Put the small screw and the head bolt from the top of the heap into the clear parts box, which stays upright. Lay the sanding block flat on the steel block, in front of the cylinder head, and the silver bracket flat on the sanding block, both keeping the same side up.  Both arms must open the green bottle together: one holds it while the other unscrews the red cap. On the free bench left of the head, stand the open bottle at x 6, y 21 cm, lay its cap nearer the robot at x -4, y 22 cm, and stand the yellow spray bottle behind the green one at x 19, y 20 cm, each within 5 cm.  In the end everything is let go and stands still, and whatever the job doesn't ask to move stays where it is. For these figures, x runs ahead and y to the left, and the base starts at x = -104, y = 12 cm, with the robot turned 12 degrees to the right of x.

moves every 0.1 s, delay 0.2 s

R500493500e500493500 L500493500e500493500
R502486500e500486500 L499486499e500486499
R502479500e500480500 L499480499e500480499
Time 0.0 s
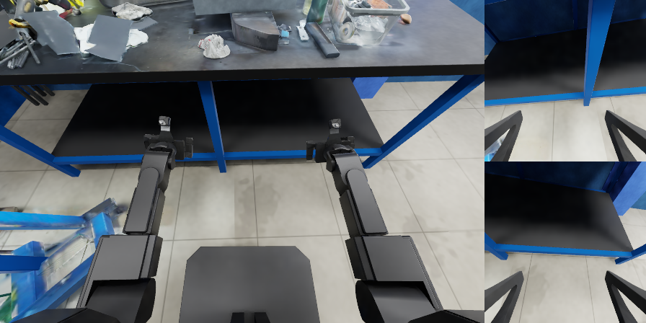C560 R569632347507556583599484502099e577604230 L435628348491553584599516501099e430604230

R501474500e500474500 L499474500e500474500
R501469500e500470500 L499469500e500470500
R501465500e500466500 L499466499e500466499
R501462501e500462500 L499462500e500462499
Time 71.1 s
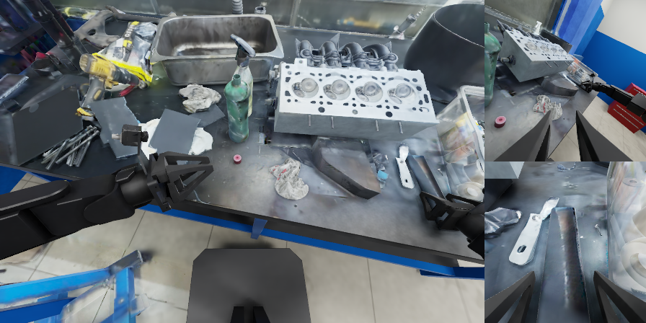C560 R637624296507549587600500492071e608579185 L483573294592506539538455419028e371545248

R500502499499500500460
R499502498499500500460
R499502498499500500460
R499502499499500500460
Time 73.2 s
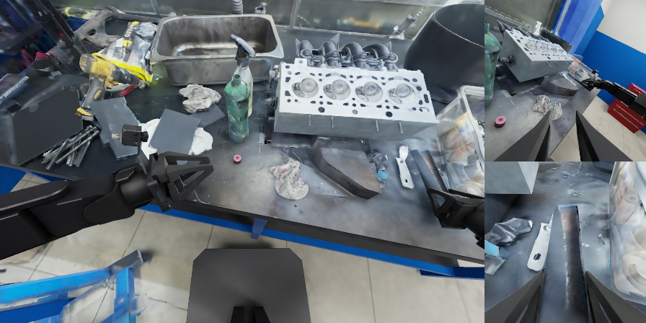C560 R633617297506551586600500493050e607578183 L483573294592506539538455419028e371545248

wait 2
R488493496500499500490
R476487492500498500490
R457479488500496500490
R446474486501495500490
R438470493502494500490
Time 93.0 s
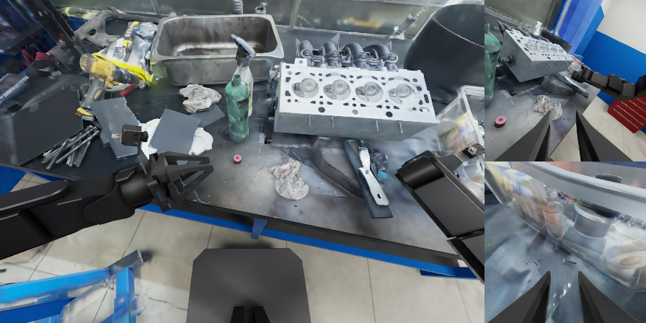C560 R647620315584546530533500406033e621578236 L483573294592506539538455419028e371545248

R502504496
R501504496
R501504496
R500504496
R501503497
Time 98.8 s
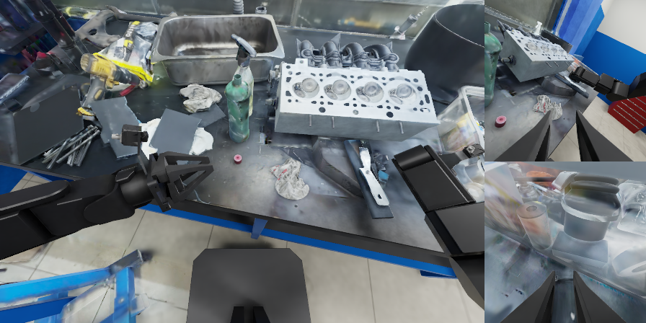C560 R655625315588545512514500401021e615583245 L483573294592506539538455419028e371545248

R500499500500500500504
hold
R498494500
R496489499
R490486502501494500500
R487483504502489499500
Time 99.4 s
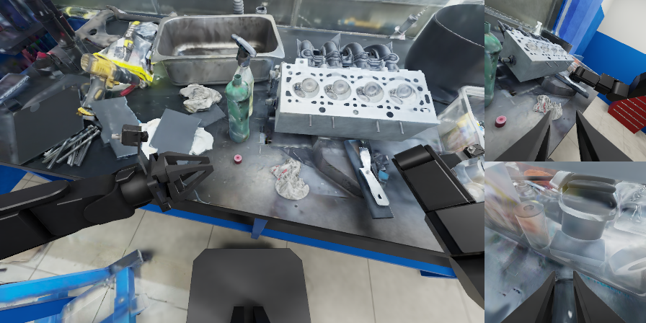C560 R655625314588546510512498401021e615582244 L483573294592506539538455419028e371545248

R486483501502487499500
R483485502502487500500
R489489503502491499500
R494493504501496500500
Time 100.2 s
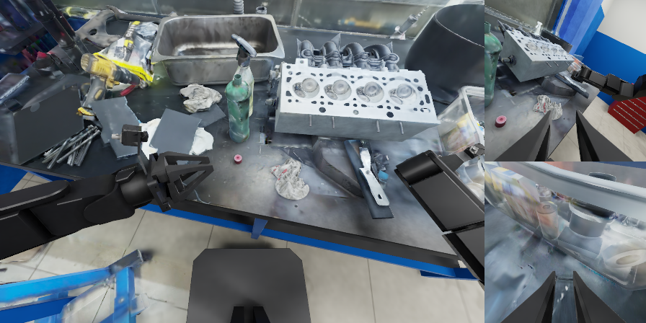C560 R648620313585547524528498404021e620579238 L483573294592506539538455419028e371545248

R499496503
R499498502
R500498502
R500498501
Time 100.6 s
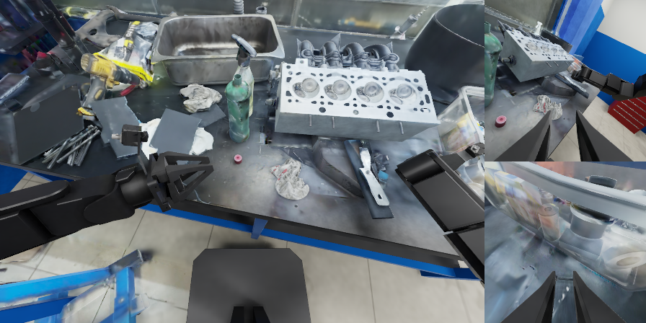C560 R648620314585546525529499404021e621578238 L483573294592506539538455419028e371545248

R500498501
R500498501
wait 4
R493490496499494503500
R486481493497487507500
R485470490497482506500
R484470488496482507500
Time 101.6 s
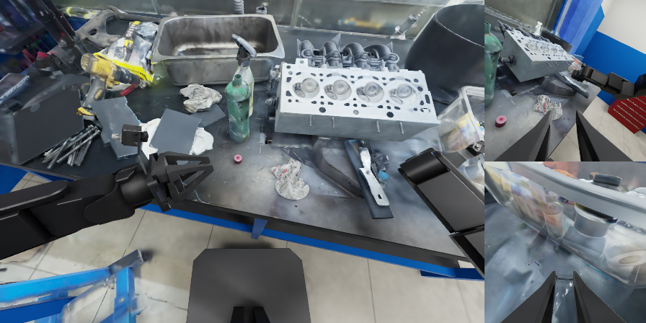C560 R646617314581551529534500406021e624575237 L483573294592506539538455419028e371545248

R485470490494485511500
R490467492491488513500
R499461496490491513500
R503460499489492514500
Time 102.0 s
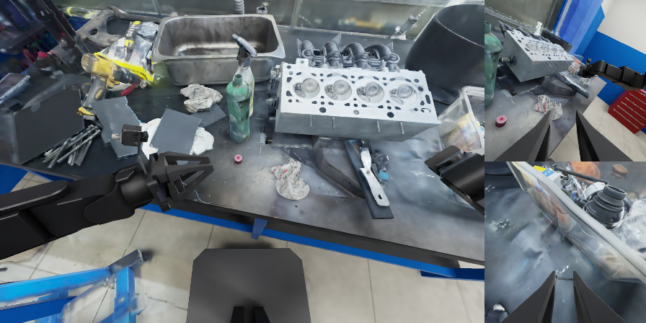C560 R640607309563566539553499415021e636555231 L483573294592506539538455419028e371545248

R510461501490493513500
R515467497490494513500
R526477490490497511500
R540482488491500508500
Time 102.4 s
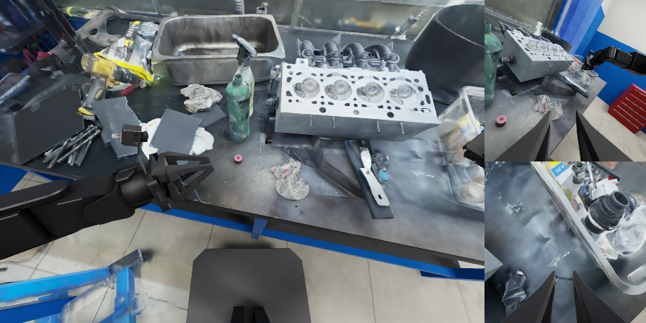C560 R639594309542584535563500423021e644532231 L483573294592506539538455419028e371545248

R559494481490501506500
R572501478491502504500
R585506473490505500500
R579512473491505504500e501503502
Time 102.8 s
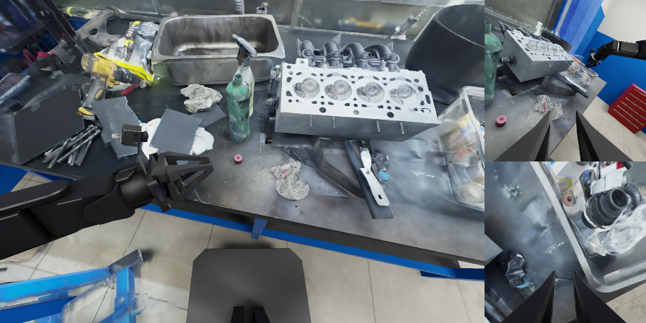C560 R650588304519595525571505430021e645505229 L483573294592506539538455419028e371545248

R556533477493504503500e507534498
R537544489498506500500
R511543494499503502500
R503531498501503502500
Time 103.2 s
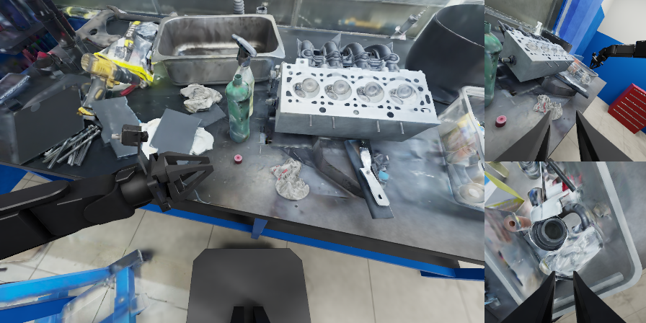C560 R675594296517598514569498428021e644502231 L483573294592506539537455419028e371545248

R506517498
R507514500
R503512501
R501507500
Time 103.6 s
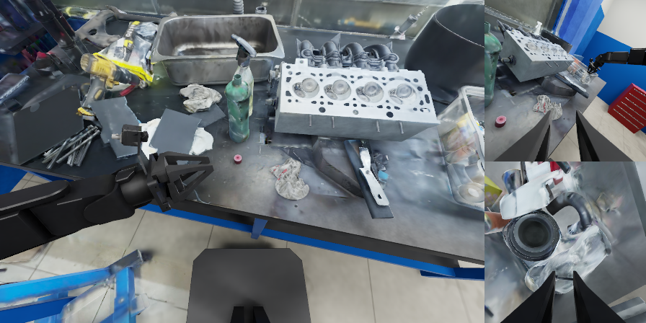C560 R676606295515598513568499427021e646514230 L483573294592506539538455419028e371545248

R504501499500500499514
R504501499500500499512
R504502498500501499508
R504502498
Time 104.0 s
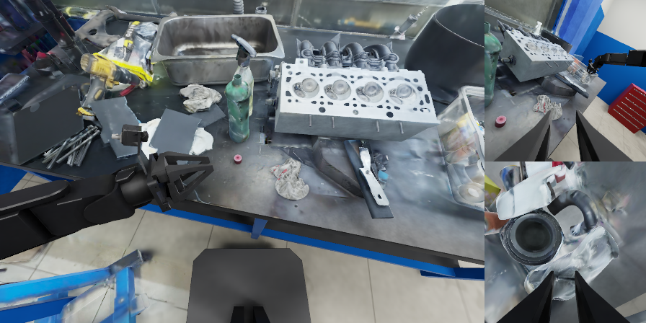C560 R675608296514598514569500427025e646517230 L483573294592506539538455419028e371545248

R504500498
R502500499
hold
hold
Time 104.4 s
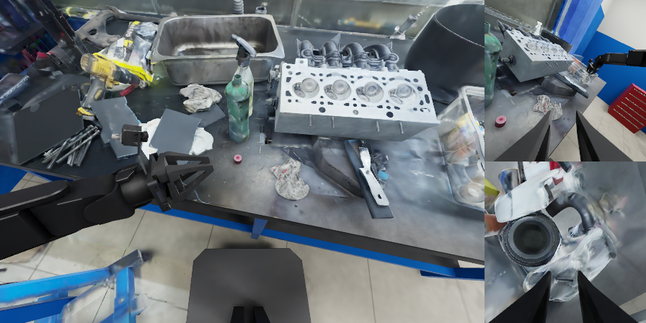C560 R676608296515598514568500427032e646517230 L483573294592506539538455419028e371545248

hold
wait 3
R499485499501500498500
R498470498503500496500
R492447494507495491500
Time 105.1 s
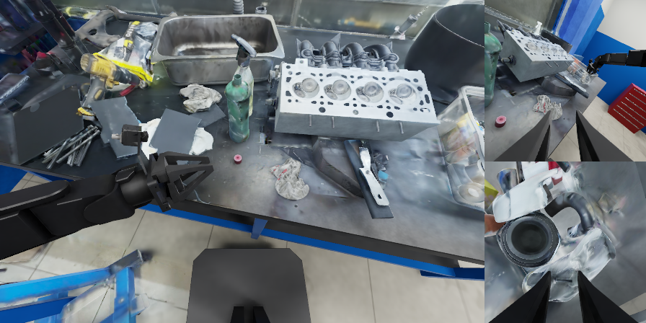C560 R676608295515598514567500426032e645513231 L483573294592506539538455419028e371545248

R487436490510492486500
R485451475502490485500
R473474483506492495500e489466478
R475498487503495500500
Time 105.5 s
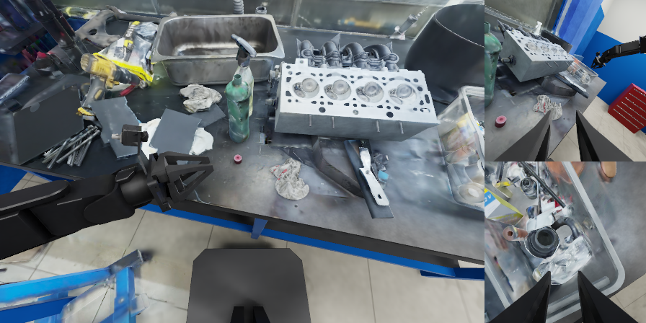C560 R677586294532590529570498429032e640486235 L483573294592506539538455419028e371545248

R486501493
R496499497
R499497499
R499497499
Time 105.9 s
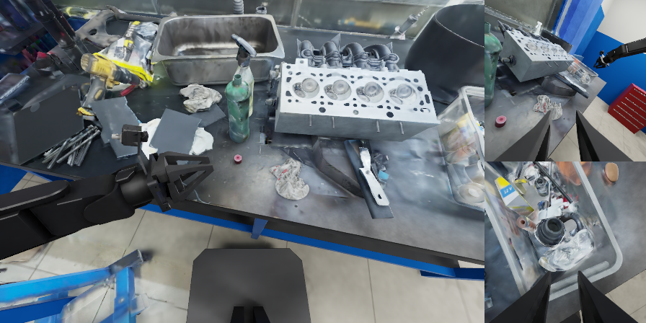C560 R671584290531588535574500432032e638480230 L483573294592506539538455419028e371545248

R498498499
R498499500
hold
hold
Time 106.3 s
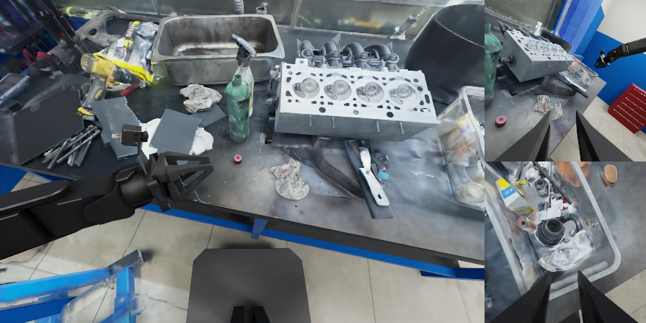C560 R671583290532588535574500433032e638479230 L483573294592506539538455419028e371545248

hold
hold
hold
hold
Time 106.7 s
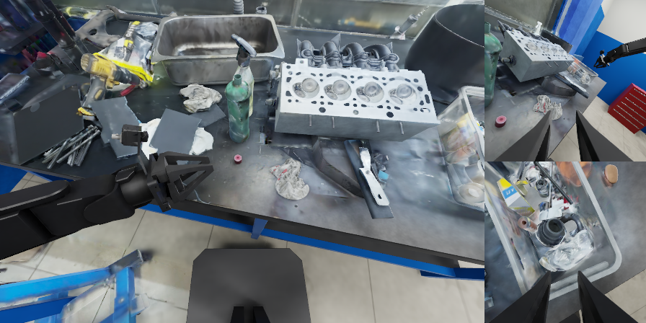C560 R670583291532588535574500433032e637479230 L483573294592506539538455419028e371545248

hold
hold
hold
hold
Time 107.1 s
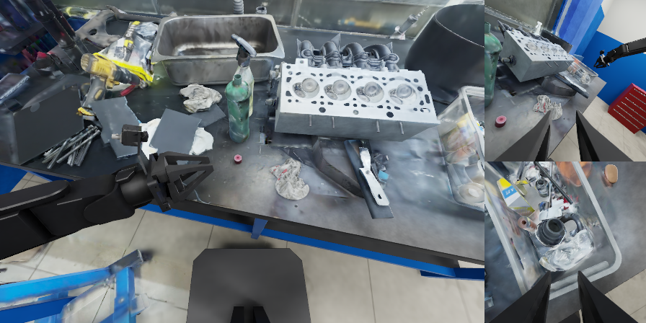C560 R670583290531588535574500433032e638479230 L483573294592506539538455419028e371545248

hold
hold
hold
hold
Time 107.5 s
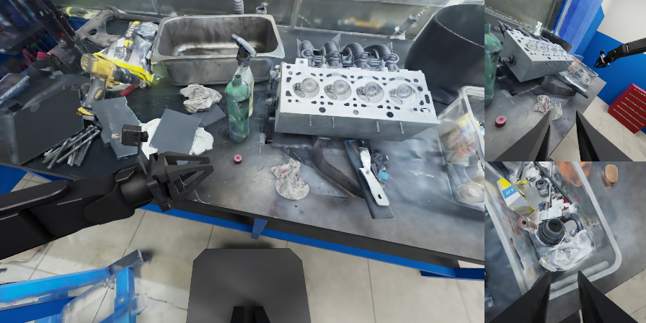C560 R670583290531588535574500433032e638479230 L483573294592506539538455419028e371545248

done
